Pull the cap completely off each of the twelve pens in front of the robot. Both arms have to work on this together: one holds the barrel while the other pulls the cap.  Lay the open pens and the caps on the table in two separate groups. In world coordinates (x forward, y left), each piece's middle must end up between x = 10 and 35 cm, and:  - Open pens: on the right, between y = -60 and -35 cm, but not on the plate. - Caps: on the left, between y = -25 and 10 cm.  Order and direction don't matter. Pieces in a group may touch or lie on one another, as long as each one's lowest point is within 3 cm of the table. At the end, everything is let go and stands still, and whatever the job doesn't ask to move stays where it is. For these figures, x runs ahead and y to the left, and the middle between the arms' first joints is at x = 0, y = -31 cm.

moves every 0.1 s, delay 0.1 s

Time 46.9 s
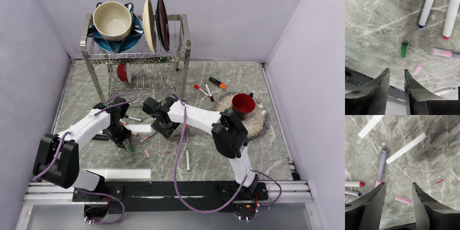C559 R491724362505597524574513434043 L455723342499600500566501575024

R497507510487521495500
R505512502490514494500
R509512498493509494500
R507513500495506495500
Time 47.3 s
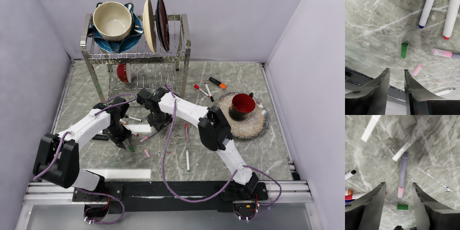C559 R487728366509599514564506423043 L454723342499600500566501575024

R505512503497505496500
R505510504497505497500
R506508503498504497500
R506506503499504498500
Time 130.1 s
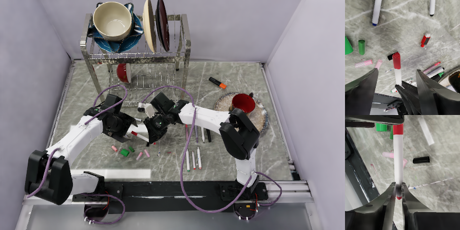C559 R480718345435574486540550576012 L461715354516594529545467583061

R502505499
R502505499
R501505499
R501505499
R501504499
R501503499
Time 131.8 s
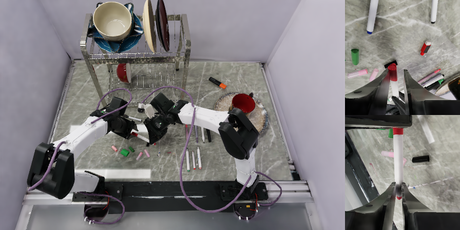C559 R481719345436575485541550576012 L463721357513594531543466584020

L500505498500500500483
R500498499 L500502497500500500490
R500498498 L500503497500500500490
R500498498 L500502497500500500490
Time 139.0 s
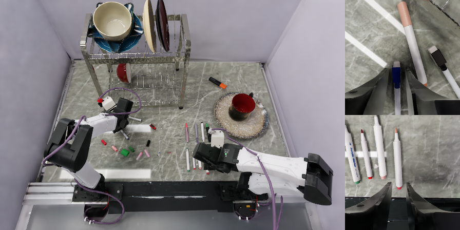C559 R546724325499587550600500503025 L437734374457576549575500566029

R492499503499499505533 L501503497499501500471
R481498509498498513523 L501503497499501499482
R472496514497496519500 L500504497498501500490
R465495518496495524500 L500492498498501500490
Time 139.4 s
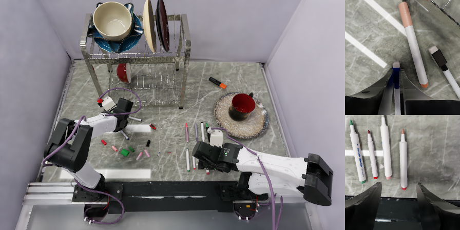C559 R542724326492587548600508503057 L437734374457576549575500566012

R458492519497492527500 L501480498498501499490
R453491518497490529500 L504467498500502497490
R451490519498490531500 L508453501503504495490
R450489519498490531500 L521448505508505492490
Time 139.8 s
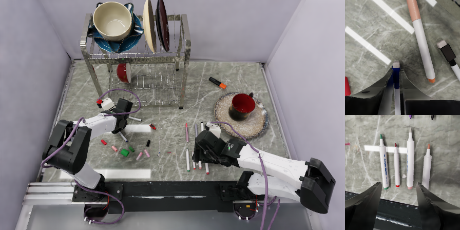C559 R532723332469585544595532504057 L436732369457578545576504565012

R449488520499490532500 L532448507510506491490
R448485520500489532500 L542460501509507491490
R448482521500490534500 L547471497508506490490
R448479522501490534500 L548477495509505490490
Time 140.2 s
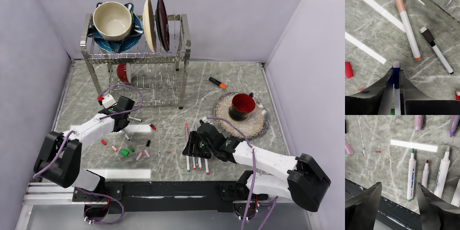C559 R521724337447576538584555507057 L445723367465578551580497560012

R448477522501490535500 L549478496511503489490
R448475522502491536500 L550478497512503488490
R448472523502492537500 L549479497512502488490
R450470522503492537500 L546479497512501489490
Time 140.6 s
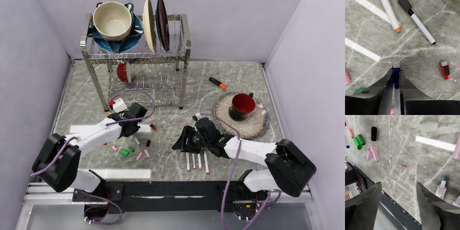C559 R508724342428561531566574508057 L459722362475579556584489553012

R453467521503492536500 L542479498512500490490
R463466517505494530500 L532479502511499491490
R467465514505494528500 L520479508510497493490
R469464512506495526500 L510480513509496495490
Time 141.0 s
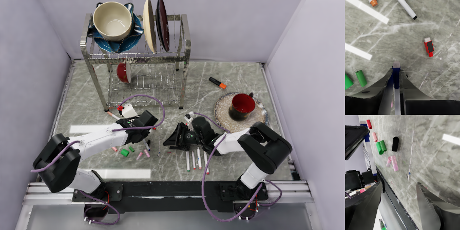C559 R498723346414544527548588507057 L469722357482579559584482550012

R471468511506495524500 L507480514509497496490
R473469510505496522500 L506480514508498497490
R477467509506496519500 L507480514508498497490
R479468506507496516500 L507480514508498497490
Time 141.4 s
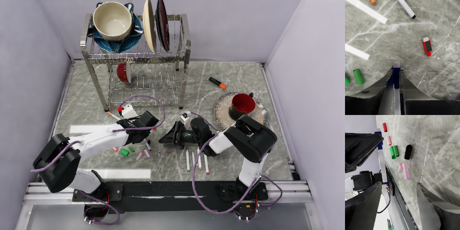C559 R493722348409532526535594506057 L469722358481578560583481552012

R481472502507496513500 L507482513508499497490
R483478500506496511500 L506485510506499498490
R484482499505497509500 L504491505504500498490
R486483500505497508500 L504494503
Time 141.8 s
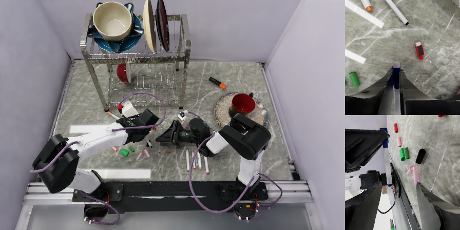C559 R490721347407526525529595508057 L470718360481575564582477552012

R488482502505498508500 L502498501
R490482505505499507500
R492483506505499507500
R493483506505499506500
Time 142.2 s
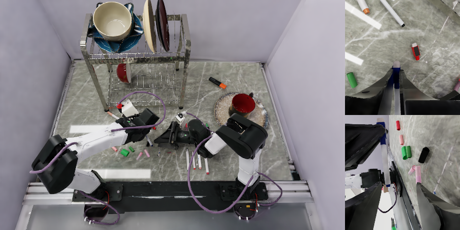C559 R489720346406525524527596508057 L471717361482574565582475551012

R493484506505499506500
R493484506505499505500
R494486505504499505500
R497491502503499503500
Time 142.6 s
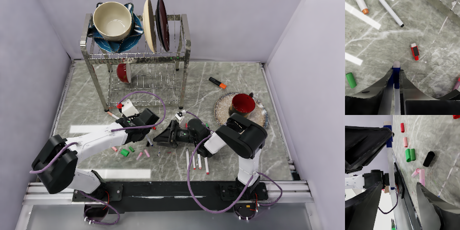C559 R487717348405520525524597511057 L471717361482574565582475551012

R499496500
hold
hold
hold
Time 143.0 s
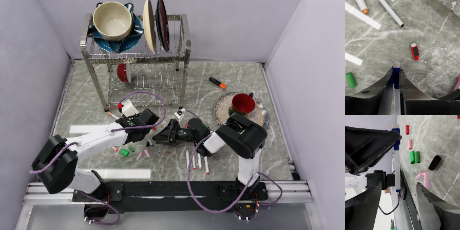C559 R487716348405518524522597513057 L471717361482574565582475551012

hold
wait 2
R491502495501500501500 L500501499
R481503490503499502500 L500500499
R478504488503500501500
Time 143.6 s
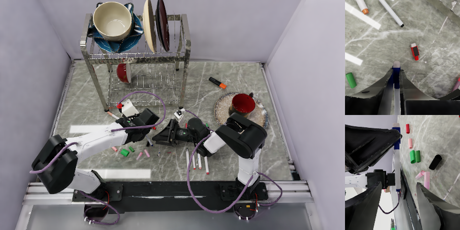C559 R485716346404518522521597514057 L471717361482574565582475551012

R481503491
R489499498502503501460
R493498504501504501460
R496500504501504501460
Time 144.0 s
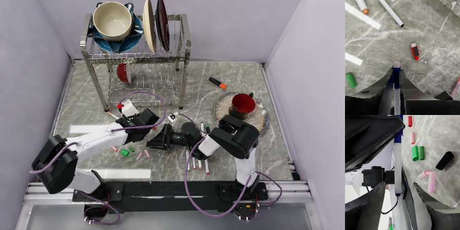C559 R480717343404517520521597516032 L471717361482574565582475551012

R498501503500503501481
R500500503500502500488
R502500504500502500493
R502500504500502500493
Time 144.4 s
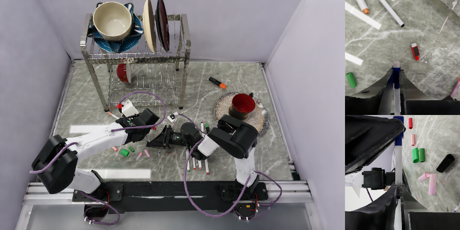C559 R480717343404517521520597516008 L471717361482574565582475551012

R502500504500502500493
R501500499499501499493 L498496503501499500490
R502500495498499499493 L496493505503498501490
R503501483496494497493 L491483512507495502490
R505503473494490495493 L485474520511492504490
R507504462491485494493 L479464526515488505490
R510507451489481492493 L474457532519486507490
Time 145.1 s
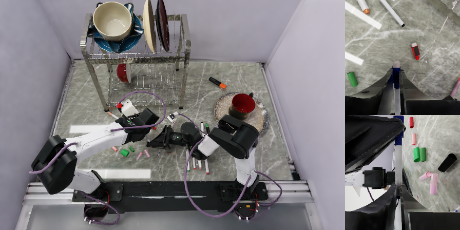C559 R480716343403516520520597516008 L470715361482574565582476551012

R516512441488481492493 L468460541519486507490
R523518435489483491493 L469466547518488504490
R531514453494494487493 L477488534506495506490
R535507471501502483493 L485506520497500509490
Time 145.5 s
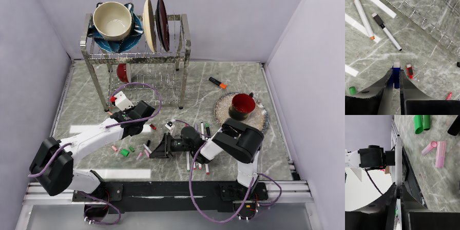C559 R484720326403525502525596511008 L462707371471565571576471558012

R538502487506507479493 L496520505490504511490
R542509495508509475493 L503530495485506511490
R547524500507511470493 L504536487482507510490
R552537500505512466493 L506537483481507510490
